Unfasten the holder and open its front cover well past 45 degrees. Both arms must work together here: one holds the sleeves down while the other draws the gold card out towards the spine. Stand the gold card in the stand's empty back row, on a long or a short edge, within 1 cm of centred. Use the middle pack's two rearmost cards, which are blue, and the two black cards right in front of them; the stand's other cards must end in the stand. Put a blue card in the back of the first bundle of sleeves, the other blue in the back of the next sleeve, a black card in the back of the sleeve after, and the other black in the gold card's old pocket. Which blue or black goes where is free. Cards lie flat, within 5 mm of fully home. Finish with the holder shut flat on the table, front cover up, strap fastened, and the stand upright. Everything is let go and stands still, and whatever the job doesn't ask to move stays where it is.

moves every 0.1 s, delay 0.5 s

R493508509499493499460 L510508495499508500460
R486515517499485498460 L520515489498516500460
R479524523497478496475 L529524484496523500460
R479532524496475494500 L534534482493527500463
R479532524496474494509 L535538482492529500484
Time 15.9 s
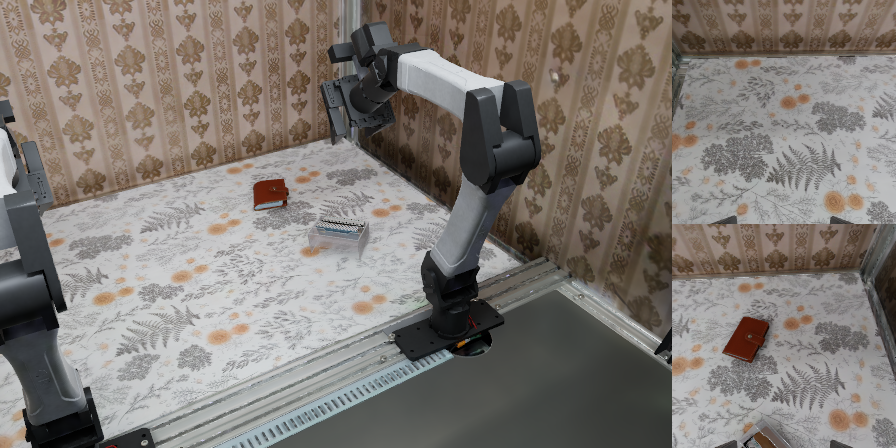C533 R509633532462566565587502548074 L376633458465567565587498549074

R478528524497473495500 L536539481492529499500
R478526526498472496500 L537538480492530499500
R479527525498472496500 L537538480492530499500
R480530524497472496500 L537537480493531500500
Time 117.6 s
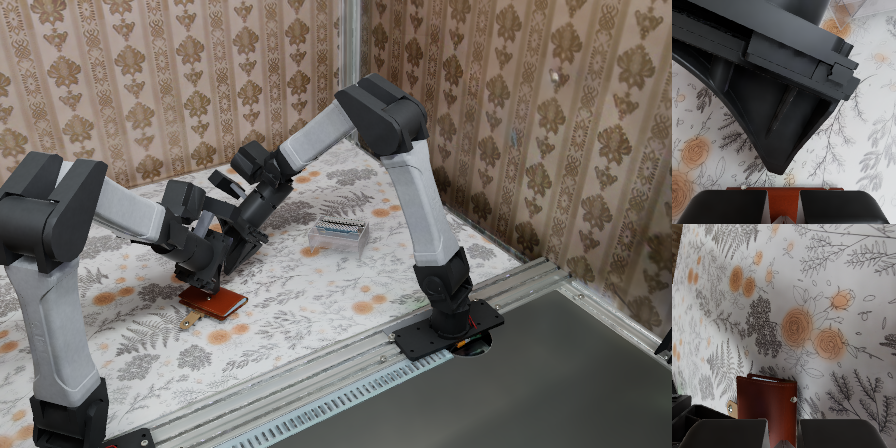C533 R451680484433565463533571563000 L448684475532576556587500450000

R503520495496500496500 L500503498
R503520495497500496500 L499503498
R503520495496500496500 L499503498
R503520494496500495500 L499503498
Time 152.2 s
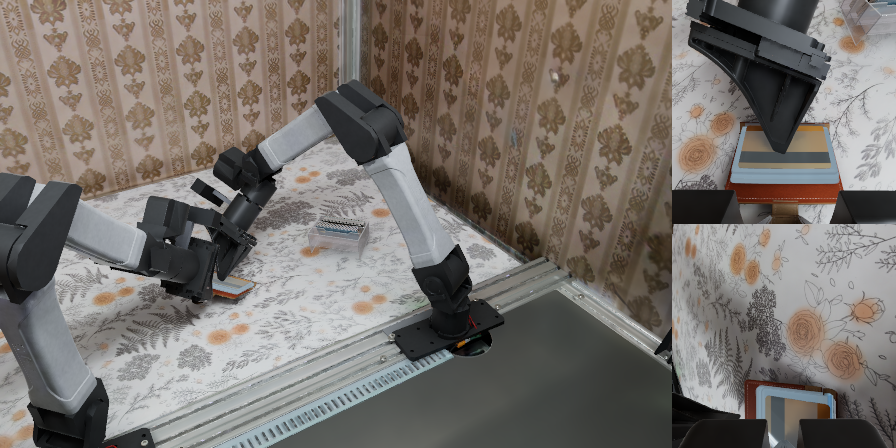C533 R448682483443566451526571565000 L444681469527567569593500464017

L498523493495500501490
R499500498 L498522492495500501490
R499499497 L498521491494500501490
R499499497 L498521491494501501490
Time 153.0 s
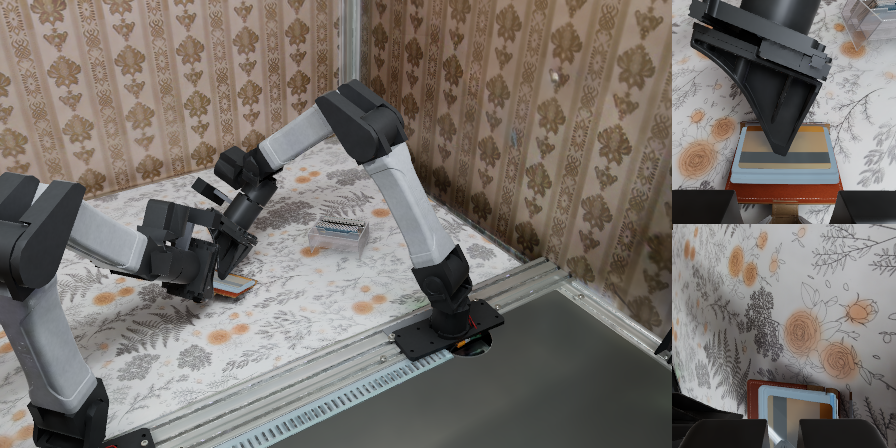C533 R448682484442566452527571565000 L444682470527565571593500464017

R500499502 L499514488495501501490
R501498504 L499512489495501501490
R501498504 L499511489495501501490
R501498504 L499509491496500501490
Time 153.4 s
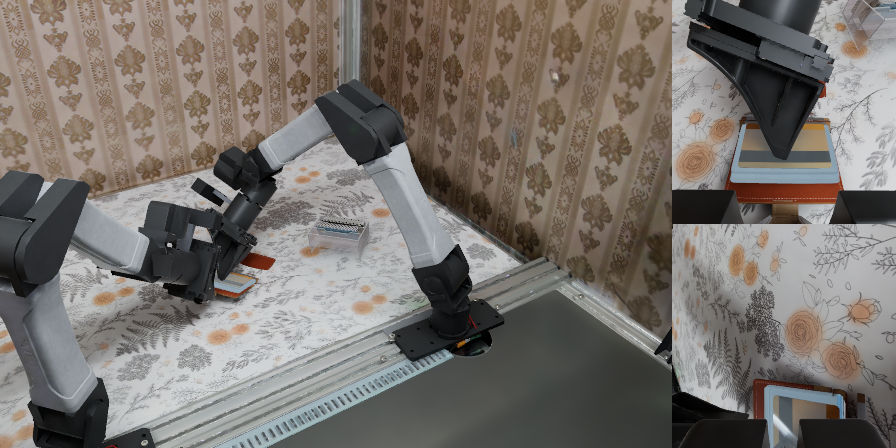C533 R448683483443566451526571565000 L444683471527565571593500464017

R501498503 L499506493
R500498502 L499504496
R500498501 L500502498
R500498501
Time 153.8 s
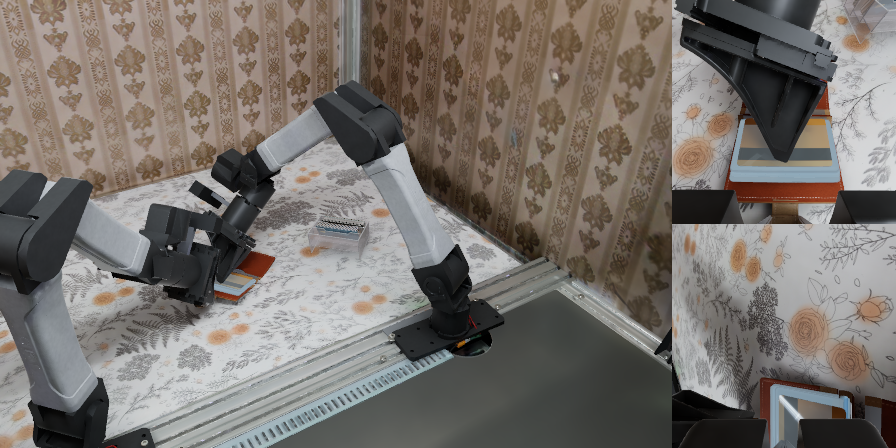C533 R448683482443566451526571565000 L444684470527566570593500464017

R500498501
R500495502 L499501499500500500519
R501492503 L499501499500500500519
R501489504 L500501499500500500518
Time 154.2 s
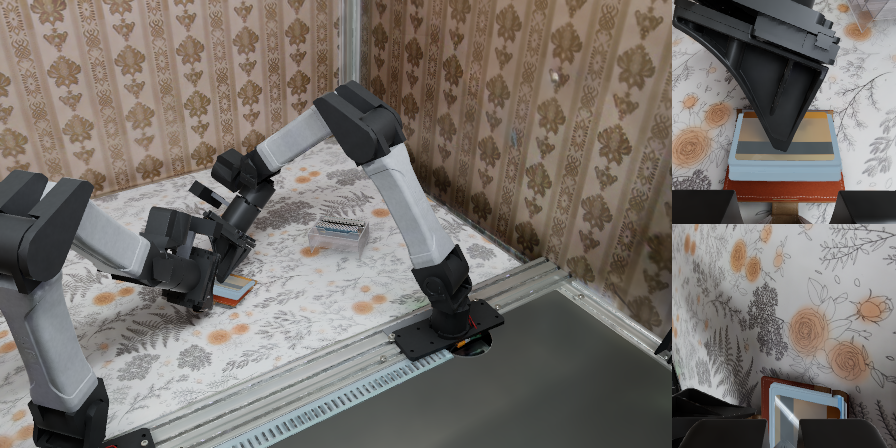C533 R448683482443566451526571565000 L444686468527568568593500464017

R499486506 L501498502
R499487513502500503500 L500497503
R499488520503500504500 L500497503
R499489526503500505500 L500495502
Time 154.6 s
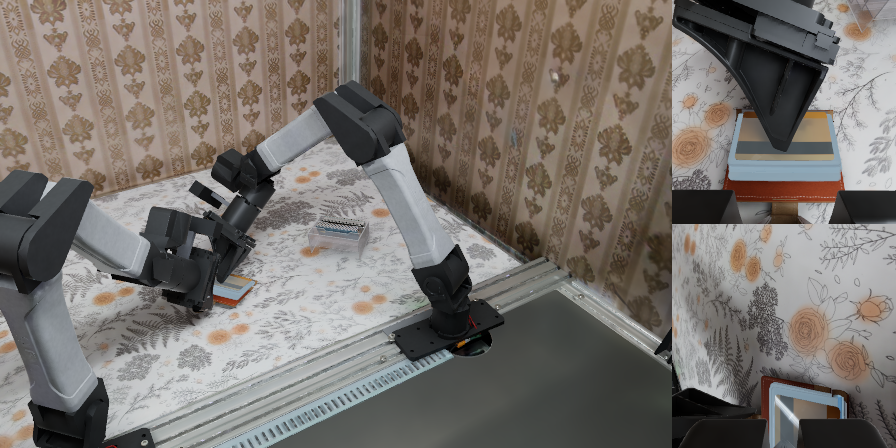C533 R448683482444566450526571565000 L444686468527568568593500464018

R499492527503499505500 L500492502
R497495519503499505500 L500490502
R495498511502498504500 L500487502
R494497506501498504500 L500484503
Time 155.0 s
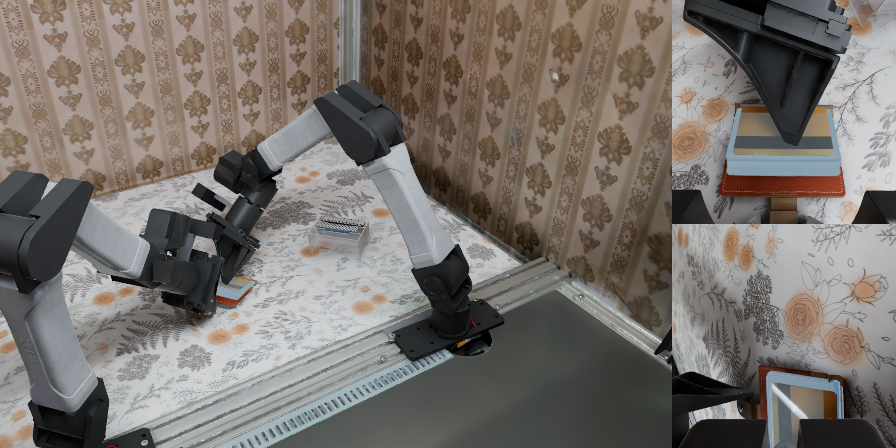C533 R451683482446567449529572563000 L444687467527569568593499464037

R494497505501499503500 L500482504
R494496505501499503500 L502478509503500499500
R494495505501499503500 L504476513504500499500
R495496505 L505473517505500499500
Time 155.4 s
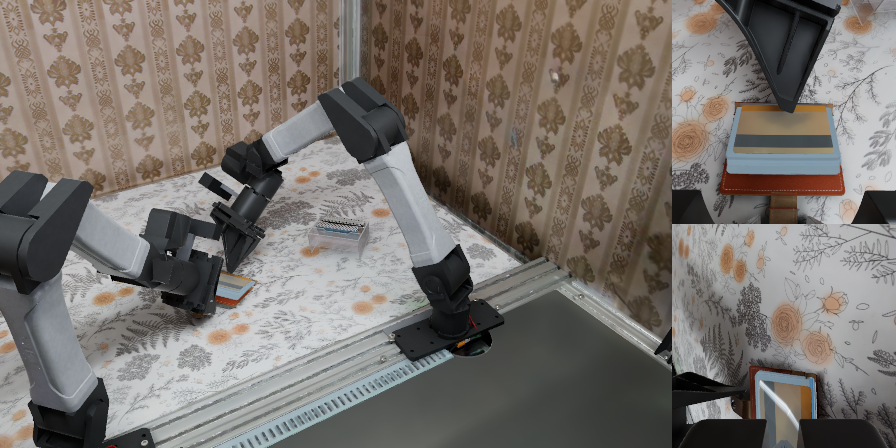C533 R452681488445567451529571564000 L444687467526569567593499464037

R498498503 L506472519506500498500
L506471520507500498500
L506472519506500498500
L505474517506500498500
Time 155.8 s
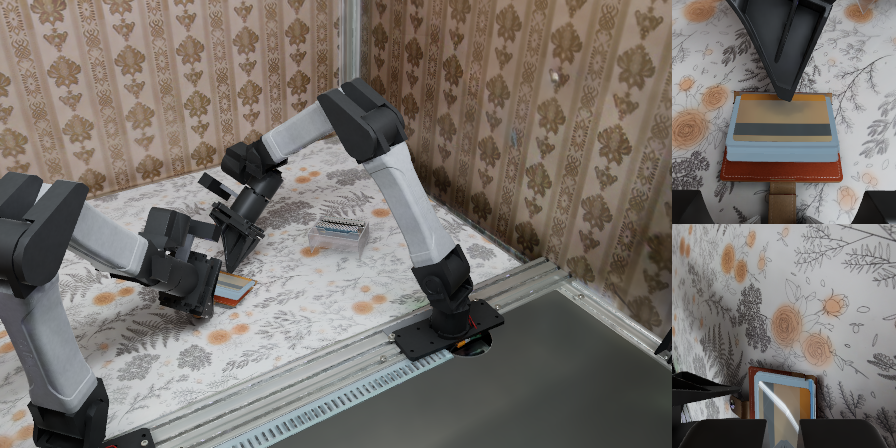C533 R452681488444567450527571565000 L443687464526573564593499464037

L505476516506500498500
L504479513506500498500
L504481512506500499500
L504481513506500499500
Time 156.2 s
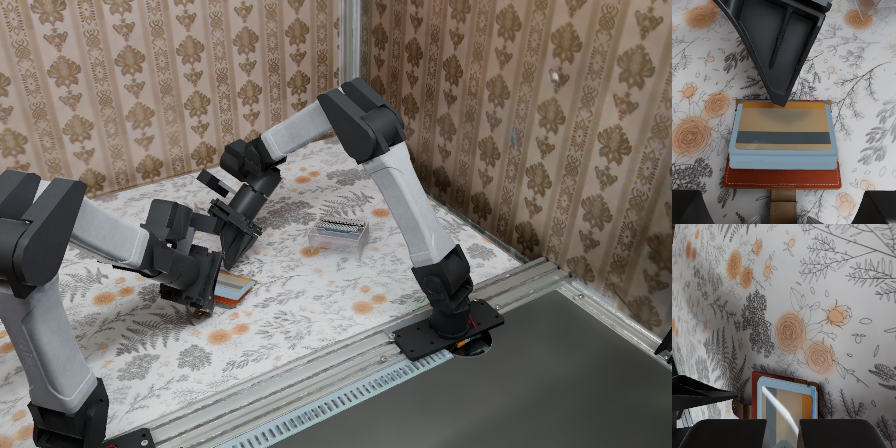C533 R451681489443566450525571566000 L443684466525573563593499464037

L504481513506500498500
L504482511505500498500
L503487506504500499500
L502492503
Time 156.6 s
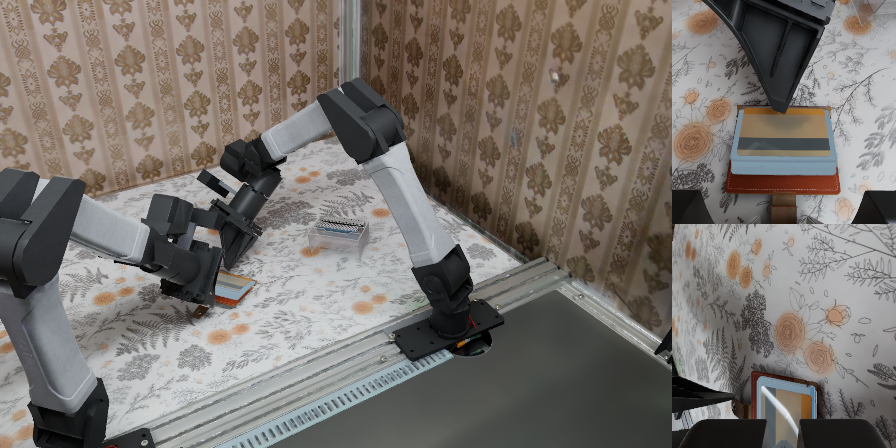C533 R451681489443566450525571565000 L444683467525573563593499464037

L501498501
hold
hold
R501503501500501500500 L502501503500501500463
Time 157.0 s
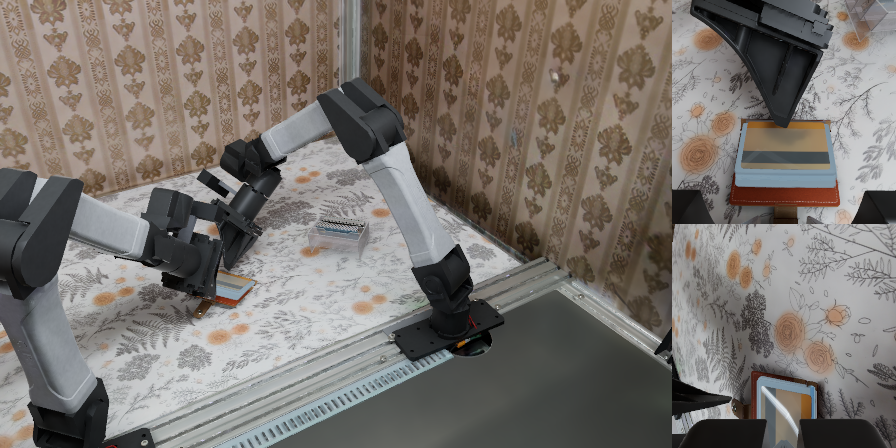C533 R451681489443566450525571565000 L444680470526570566593500464037

R502507502500502500500 L503502506500501500463
R502506501 L504504509500501499479
R504507499 L504508509500502500500
R505507496 L505512508
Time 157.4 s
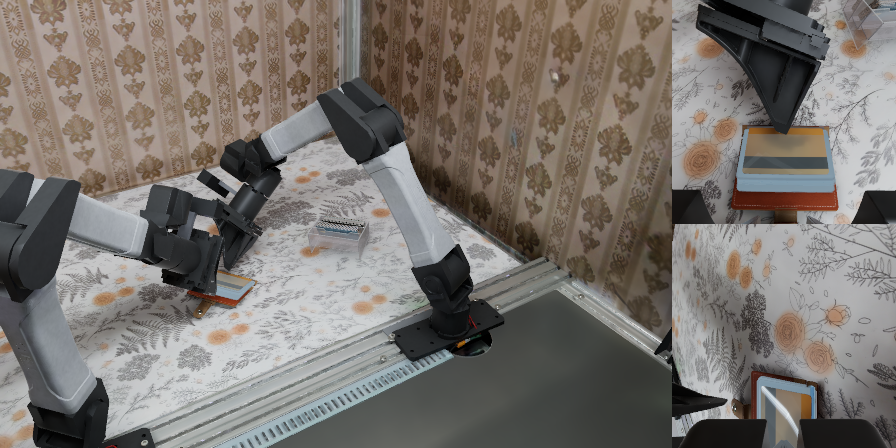C533 R451681489443566450525571565000 L444678470526569567593500464037

R505507496 L504513508
R505507496 L504512507
R505507496 L504513505
R504505496 L503514503
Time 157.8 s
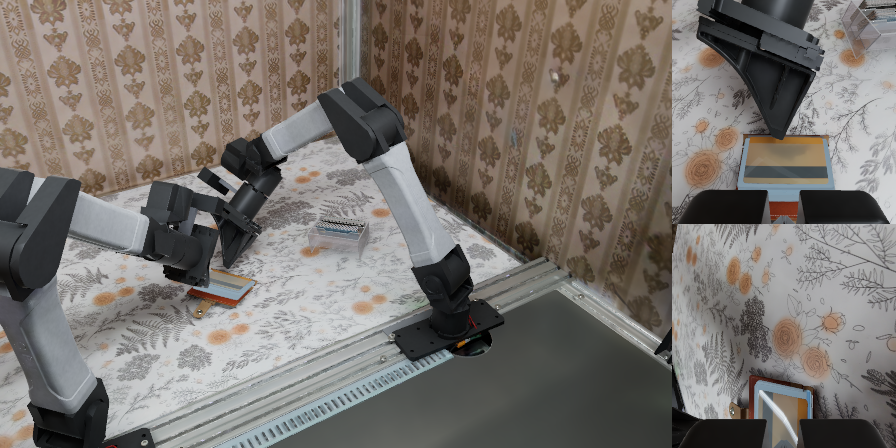C533 R450681490442565452524571566000 L445677472526568568593500464000

R503503497 L503515502
L502513501
L501511500
L501512500
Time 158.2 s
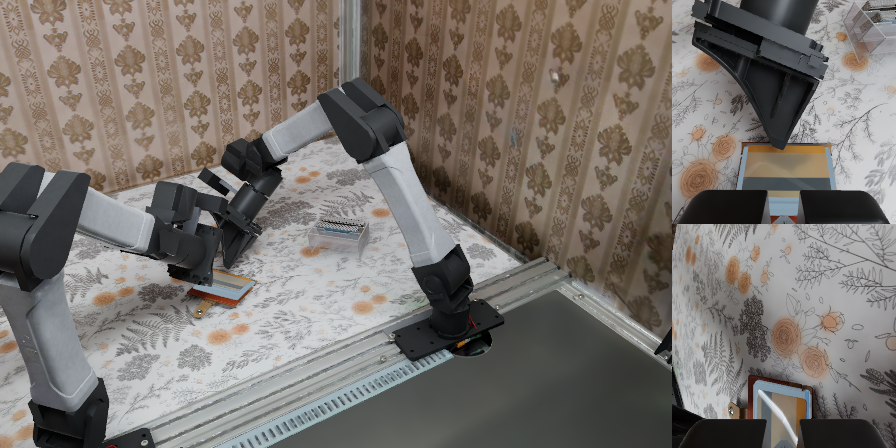C533 R450681490442565451525571566000 L446678475527568569593500464000

L501513500
L501516499
L500517497
L500518496
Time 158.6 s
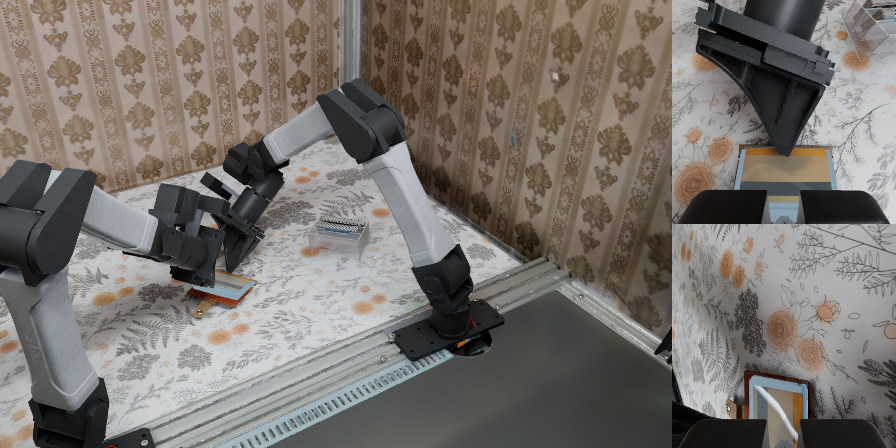C533 R452683489443566451526571565000 L446680476527568569593500464000

L500519495497502500500
L499520493496502500500
L498522491496501501500
L497524490495501501500
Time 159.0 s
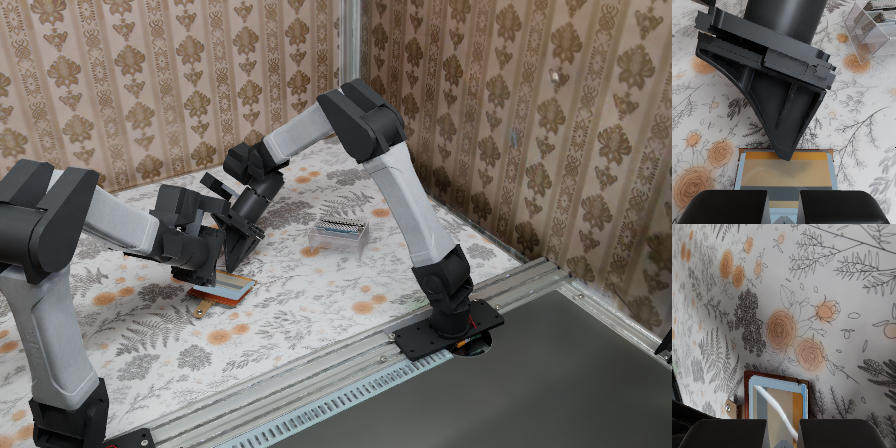C533 R452683489443566451526572565000 L447680477527567570593500464000

L497525489494501502500
L497526486493501502500
L496524487494501502500
L497523487494501501500
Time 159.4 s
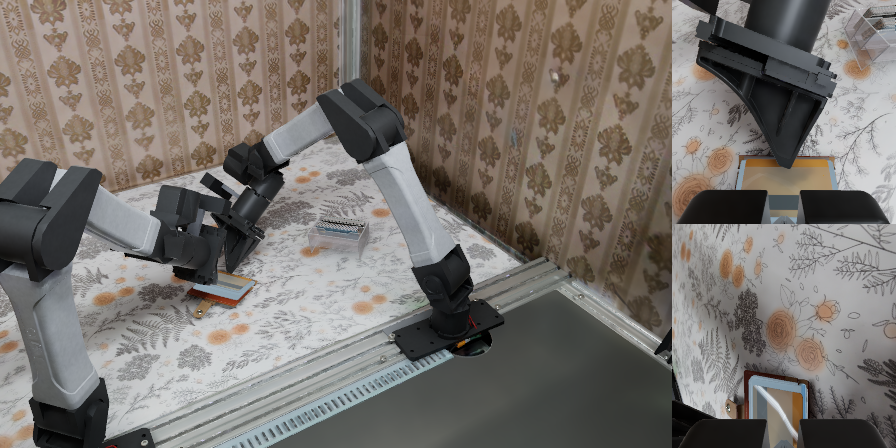C533 R452683489443566451526572565000 L447680479527565571593500464000

L497523487494501501500
L497523487494501502500
L497519488495501502500
L498510493497501501500
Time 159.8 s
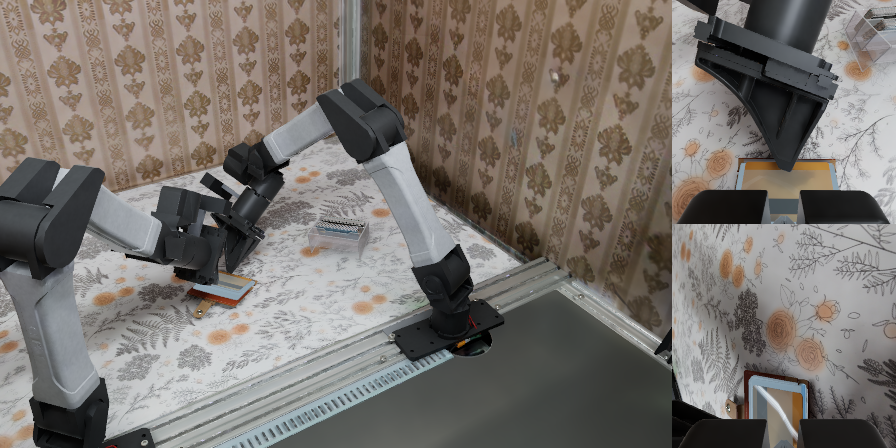C533 R452683489443566451526572565000 L447681479527564571593500464000

L499504498
hold
hold
hold
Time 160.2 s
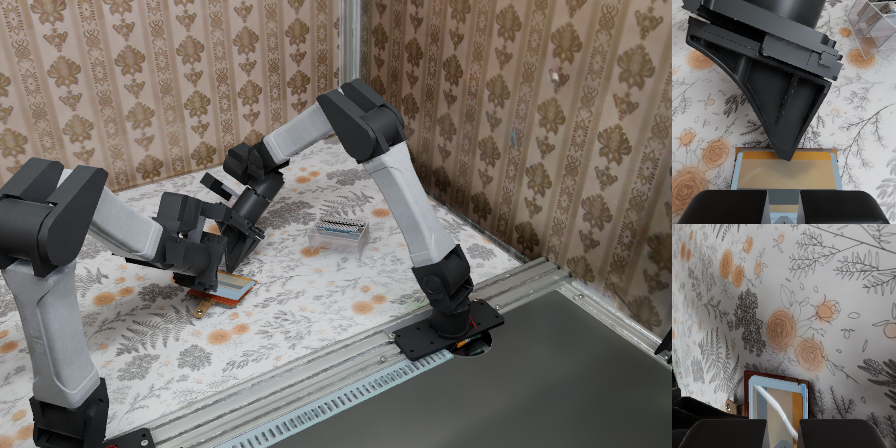C533 R452683489443566451526572565000 L447685477527567569593500464000

hold
L501497500
L500494499
L500491499
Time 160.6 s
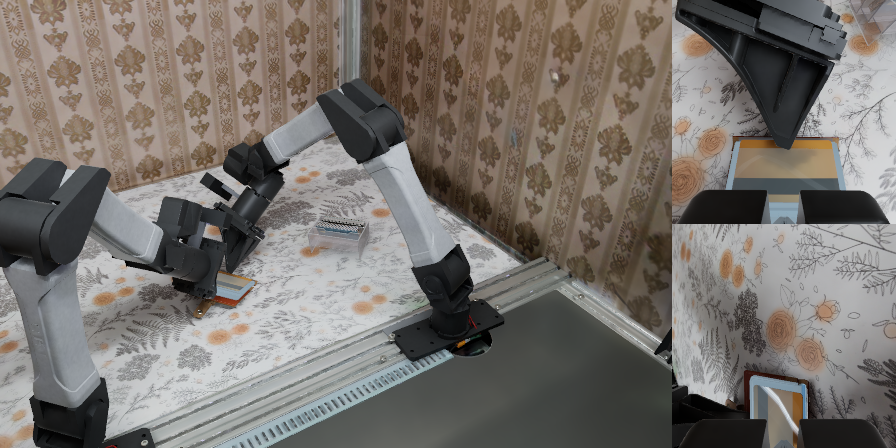C533 R452683489443566451527571565000 L446687476526569568593500464000

L500489499
L500488501
L501488504
L502488506
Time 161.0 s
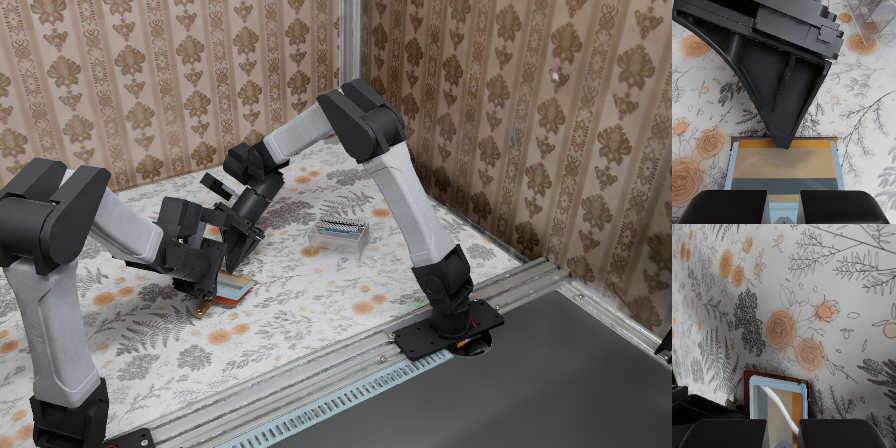C533 R452683489443566451527571565000 L447687476527569567593500463000

L502488507
L502487508
L502488508
L502489508
L502491508503500499500
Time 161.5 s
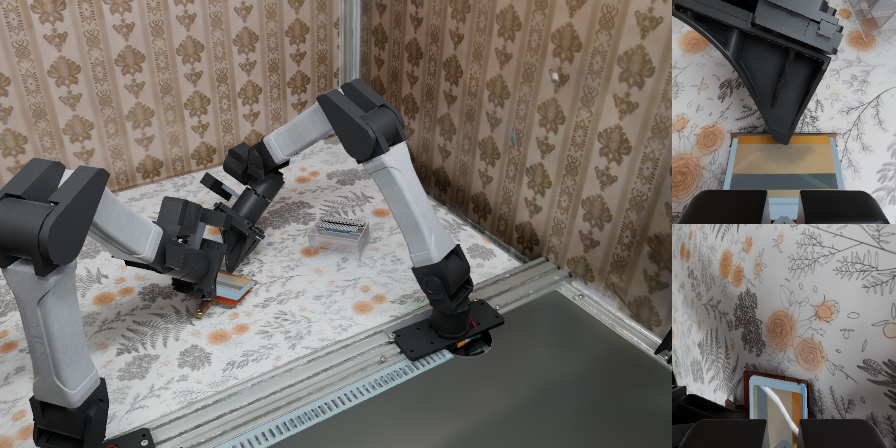C533 R452683489443566451527571565000 L446687475527570567593500463000

L502493508
L502495507
L502497507
L501500505
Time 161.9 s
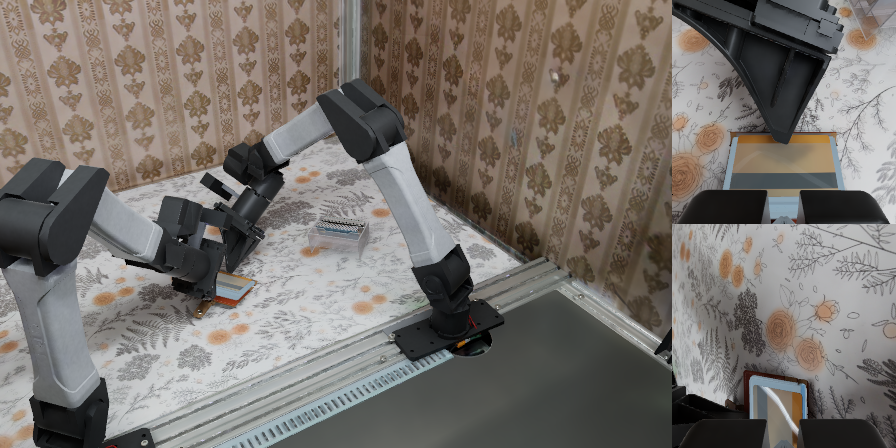C533 R452683489443566451527571565000 L446687475527570566593500463000

L501501504
L501502503
L501502502
hold
hold
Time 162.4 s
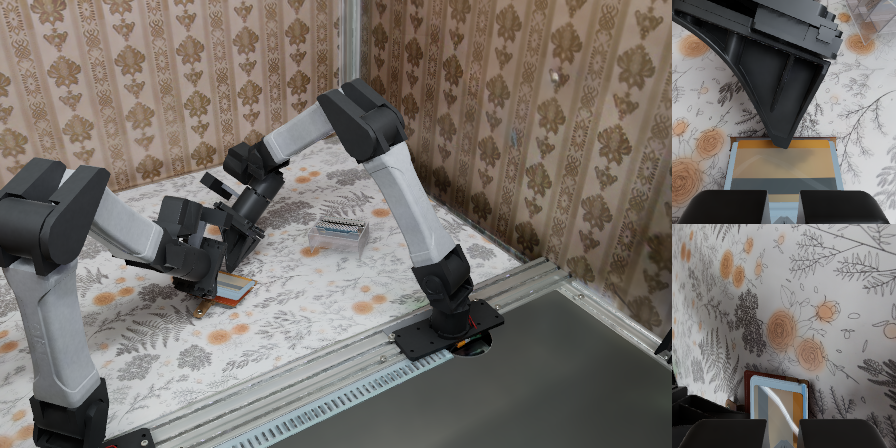C533 R452682489443566451526571565000 L447686476527569567593500462000

hold
hold
hold
hold
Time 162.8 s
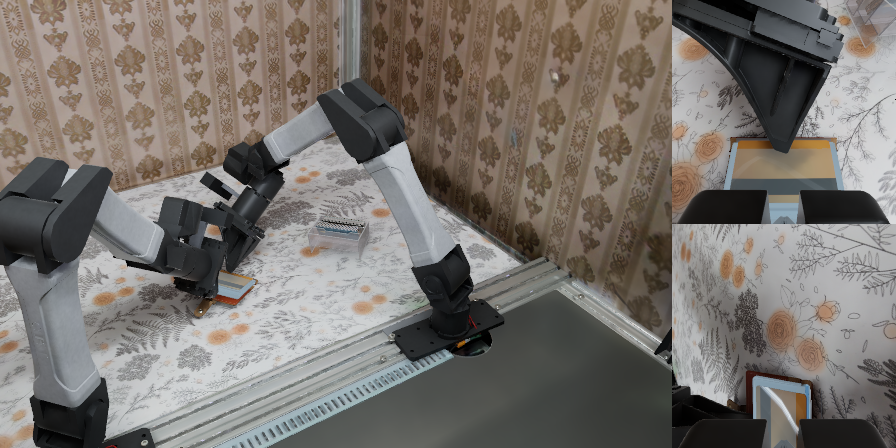C533 R452682489443566451526571565000 L447687477528568568593500462000

R501500502 L499499499
R502500505500501500500 L499496498501500499500
R502500504 L499493498502500499500
R502500504 L500491497503501499500
R502500504 L500491497508501496500
R502500504 L500489497513501494500
R502500504 L500489496515501493500
R501500504 L500488496516500493500
R501500502 L500489498511500495500
L500491501505500497500
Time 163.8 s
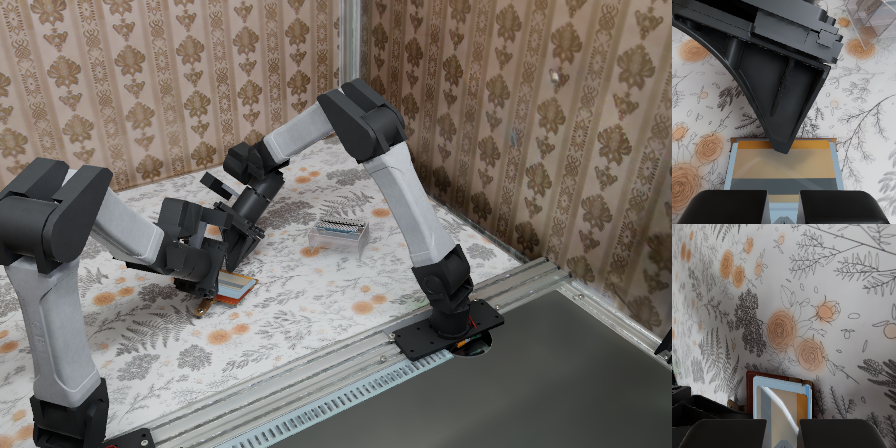C533 R452682489443566451526571565000 L447687477528567569593500462000

L501492502502500498500
L501492502
L500493502
L500495502
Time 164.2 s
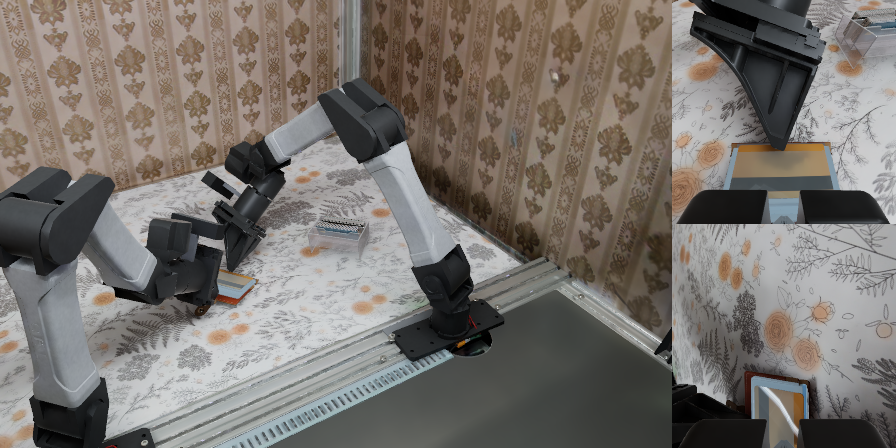C533 R452682490442566452527571565000 L447686476532552579592501461000

L500497502
L499500501
L499503500
L499505499
L499505499
